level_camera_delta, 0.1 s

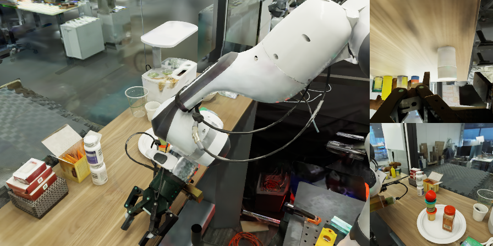R -122 638 452, -55 58 -60, 74 1 -67, 57. Camera 702, 0 57 82, 100 0 0

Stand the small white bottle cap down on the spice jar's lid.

R482513478499500500501
